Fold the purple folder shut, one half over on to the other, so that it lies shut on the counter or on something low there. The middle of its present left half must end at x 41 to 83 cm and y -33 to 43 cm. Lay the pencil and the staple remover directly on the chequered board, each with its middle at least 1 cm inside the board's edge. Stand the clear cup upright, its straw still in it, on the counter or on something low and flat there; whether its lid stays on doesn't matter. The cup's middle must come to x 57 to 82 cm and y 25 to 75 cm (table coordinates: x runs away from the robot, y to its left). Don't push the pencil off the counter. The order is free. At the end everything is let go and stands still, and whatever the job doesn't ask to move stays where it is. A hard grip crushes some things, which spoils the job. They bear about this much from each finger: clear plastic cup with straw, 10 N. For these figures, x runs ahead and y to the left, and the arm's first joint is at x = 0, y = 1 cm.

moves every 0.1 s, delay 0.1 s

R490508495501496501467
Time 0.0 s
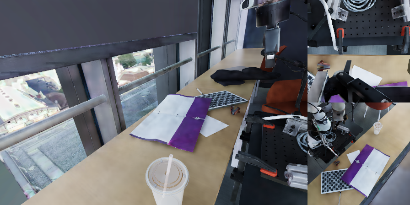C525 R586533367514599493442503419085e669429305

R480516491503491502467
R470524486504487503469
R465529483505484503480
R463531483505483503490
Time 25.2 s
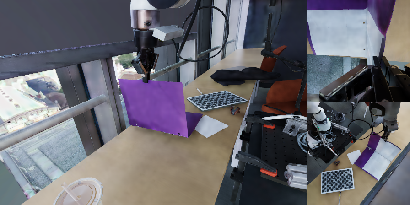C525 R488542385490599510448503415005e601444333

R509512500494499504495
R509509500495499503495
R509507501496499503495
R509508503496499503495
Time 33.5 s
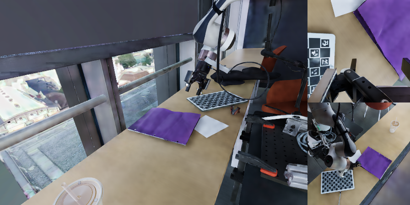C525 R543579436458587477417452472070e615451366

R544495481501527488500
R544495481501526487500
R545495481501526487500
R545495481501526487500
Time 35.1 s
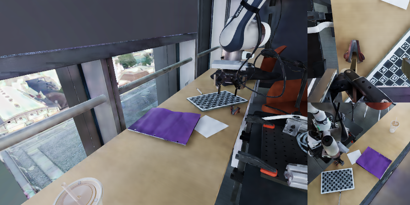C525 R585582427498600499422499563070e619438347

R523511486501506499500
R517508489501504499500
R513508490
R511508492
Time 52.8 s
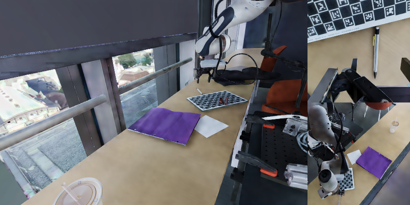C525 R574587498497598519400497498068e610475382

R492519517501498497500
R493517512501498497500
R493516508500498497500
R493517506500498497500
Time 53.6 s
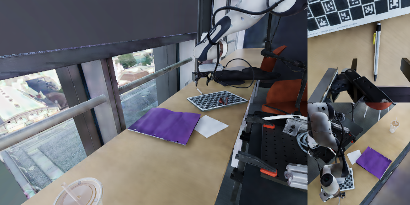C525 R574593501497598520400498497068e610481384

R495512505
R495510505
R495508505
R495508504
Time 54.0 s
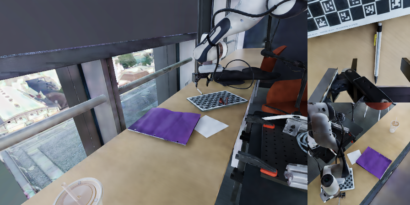C525 R574594501497598520400498497068e610483385

R495507505
R495504505
R496501504
R498498503
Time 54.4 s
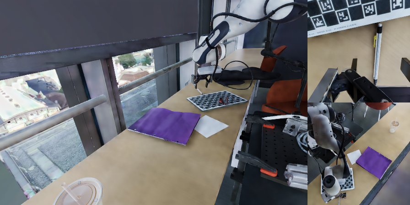C525 R573597502499598519400500496068e609486386

R500497501
R501497500
R502498499
R502499498
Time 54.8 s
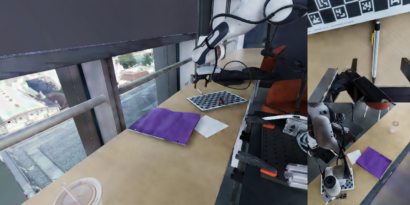C525 R572596503499598520400500496068e609487386

R502499498
R501499498
R501499498
R501499498
R501499498
R501499498
R501499498
R501499498
R501499498
R501499498
R501499498
R500499498
R500499498
R500499498
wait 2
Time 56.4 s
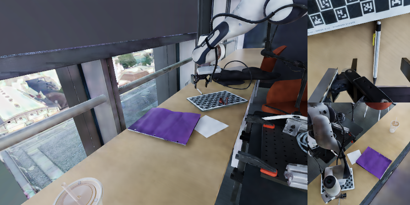C525 R573596502499598520400500496068e609486386

hold
hold
hold
hold
R499503502501499500460
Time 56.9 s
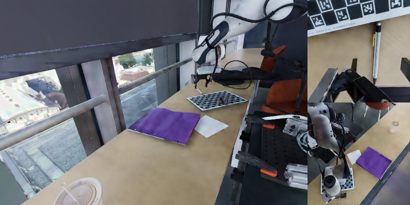C525 R573596502500598519400500496068e609486386

R498506502501499500460
R498509502501499500460
R497511503501499500470
R497513505501499501480
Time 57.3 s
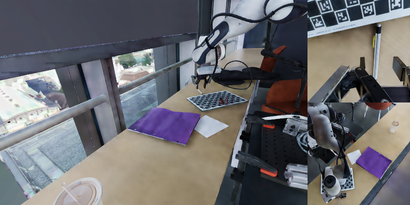C525 R573597501500598519400500496040e609486386

R497515506501499501490
R496516506
R496517507
R495517508
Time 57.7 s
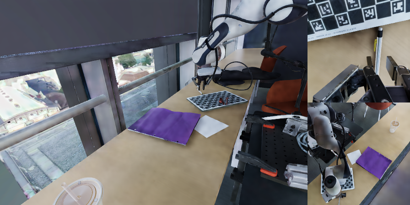C525 R573599500500598518400501496025e609487386

R494517510502499502500
R493516511503499502500
R492516512503499502500
R492515512503499502500
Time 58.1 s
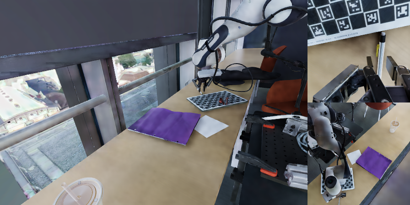C525 R574601499501598517400502496025e609488386

R492515512503499502500
R492515513503499502500
R492515513503499502500
R492515513503499503500
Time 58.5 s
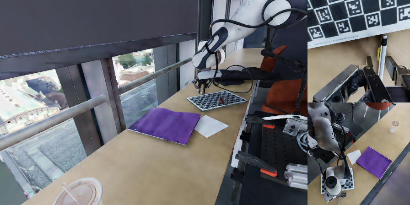C525 R574603499501598518400502496025e609489386

R500500500500500500500
R500500500
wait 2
R500500500500500500475
R500500500500500500475
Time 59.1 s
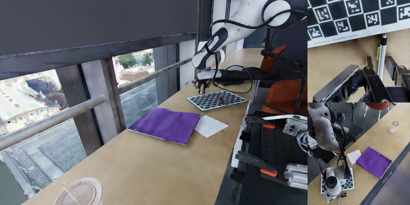C525 R574604500501598518400502495024e609490386

R500500500500500500478
R500501499500500500488
R500501500500500500492
R499501500500500500492
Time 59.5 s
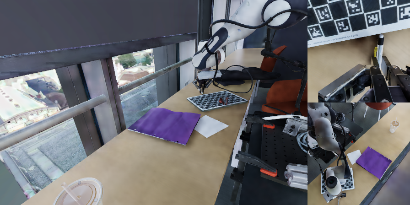C525 R574603500502598518400502495009e609489386

R499501500500500501492
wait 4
R499491500
R499481500
R499468500
R500457500
R501459498
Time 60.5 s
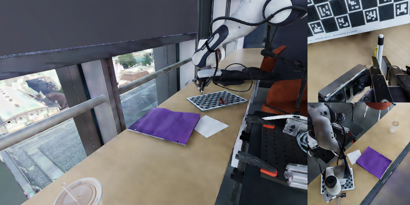C525 R573599500501598519400501496009e609487386

R502464495
R503478494
R503490494
R503497495
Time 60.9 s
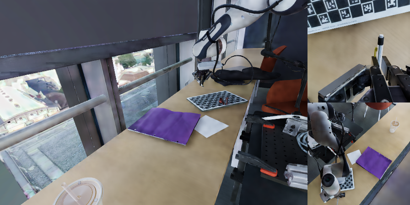C525 R573589501499598519400500496009e610480384

R502500496
R501500498
R501498500
R501497502
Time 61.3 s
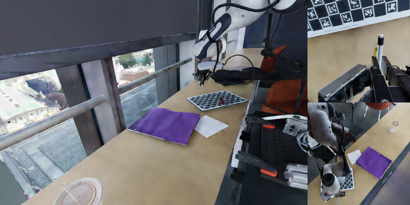C525 R573589499500598518400501496009e610480384

R501497502
R501498502
R500499502
hold
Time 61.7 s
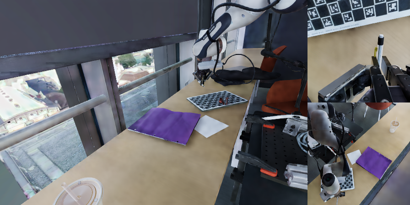C525 R574589499501598518400502496009e610479383

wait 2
R499500488
R500500476
R500499462
R501497453
R502496449
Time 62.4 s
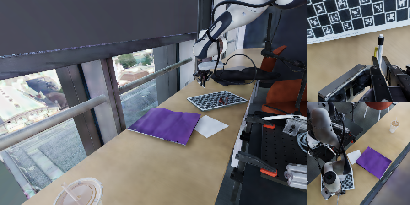C525 R573589494502599516400503494009e609476381

R504495446502502501492
R506494444502503501492
R507494444502503501492
R507496444502503501492
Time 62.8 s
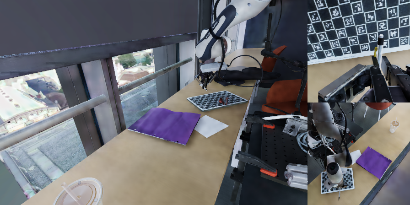C525 R573589480502599516400503494009e607466374

R507498445502503501492
R506500447502503501492
R505499462503503501492
R505507473503502502492
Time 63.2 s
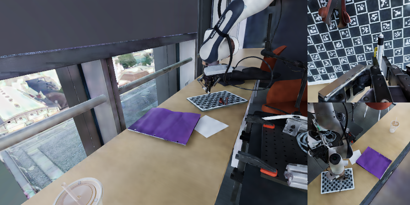C525 R573590463503599515400504494009e607457366

R504513482503502502492
R504517487503503502492
R502518489503503502492
R499517492503503502492
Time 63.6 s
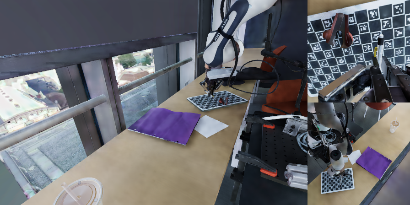C525 R575593458503599515400504494009e607455364

R497513496503502502492
R496513500504502502492
R495513503504503503492
R496514505504503503492
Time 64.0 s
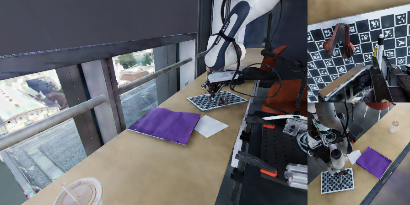C525 R575596455503599515400504494009e606456364

R496515505503503502492
R496516505503503502492
R496514506503503503492
R495511507503503503492
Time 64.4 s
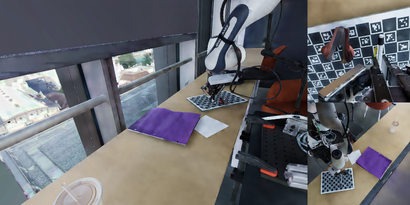C525 R576599454504599515400505494009e606457365

R495509507503503503492
R494507508503503503492
R494506508503503503492
R494506508503503503492
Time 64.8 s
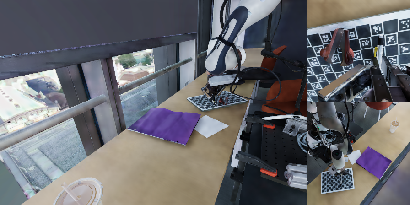C525 R576600454504599515400505493008e605458365

R494506508503503503492
R495506507502503503492
R497504505501502502492
R498502504
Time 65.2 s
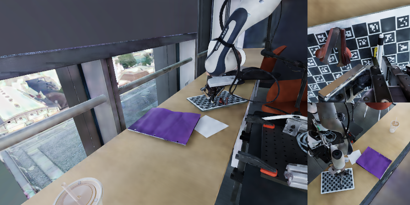C525 R575601455502598517400503496008e605459366

R499500503
R499499502
hold
hold
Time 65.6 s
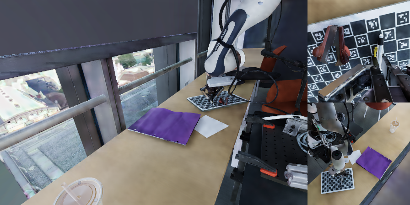C525 R574601456501598518400502496008e605459366

hold
R500499499500500500524
R500498499500500500524
R500492499500500500523
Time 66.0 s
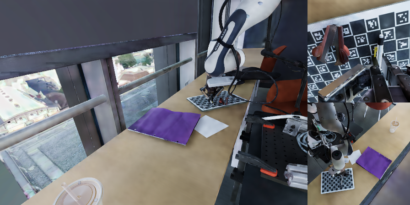C525 R574601456501598518400502496014e605459366

R500485499500500500513
R501468498
R502453497
R503439495
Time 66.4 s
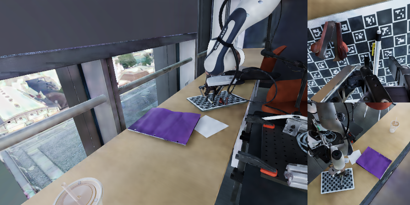C525 R573598458500598519400501497032e606458366

R505431491
R507439487497500498500
R509451484497500498500
R511470482497500498500
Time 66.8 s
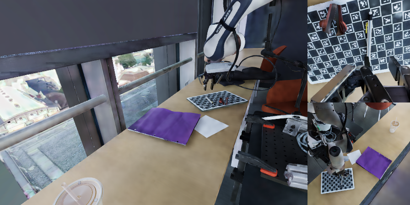C525 R572582461499598520400500497032e609451361

R512485482497500497500
R512494483498500497500
R511497485498500497500
R510496487498499497500
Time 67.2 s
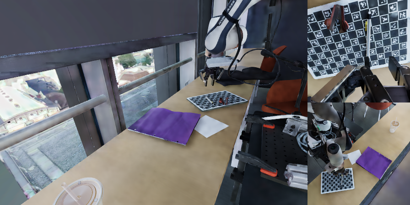C525 R572577459499598519400500497032e612447358

R509495488498499497500
R507494489
R505494492
R502496495
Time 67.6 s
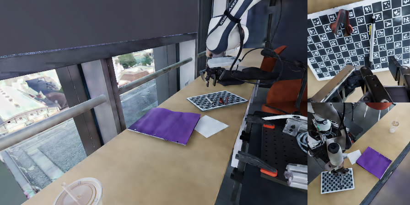C525 R574576457501598518400502496032e612446357

R501498498
hold
R500502501
R499502502
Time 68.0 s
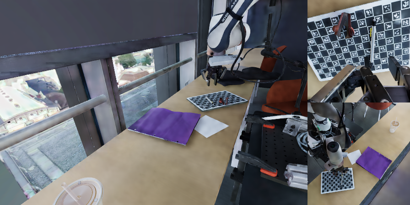C525 R575576456501598517400502496032e613445356

R499502502
R499502502
R499502502
R499502502
R499502502
R499502502
R499502502
R499502502
R499502502
R499501502
R499500502
R498500503
R498499503
R498500502
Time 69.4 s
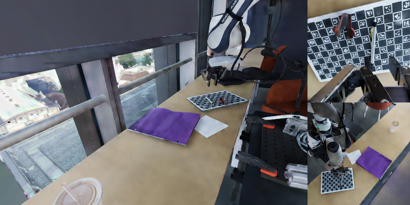C525 R575576456502598517400502496032e613445357

R499500502
hold
hold
hold
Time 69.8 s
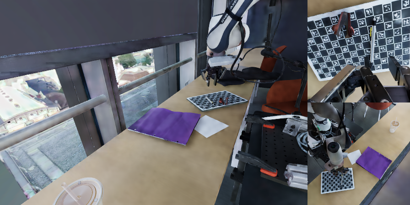C525 R574576456502598518400502496032e613446357

hold
hold
hold
hold
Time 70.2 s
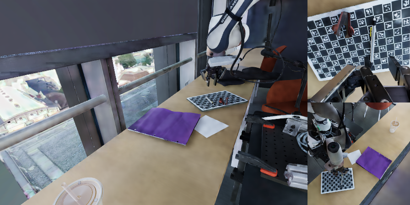C525 R574576456502598518400502496032e613446357

hold
hold
hold
hold
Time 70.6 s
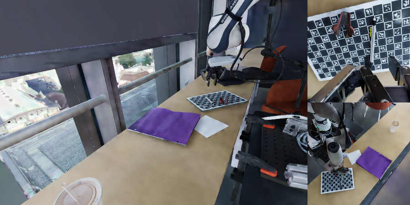C525 R574576456502598518400502496032e613446357

hold
hold
hold
hold
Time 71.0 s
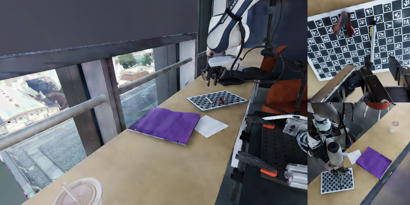C525 R574576456502598518400502496032e613446357

done
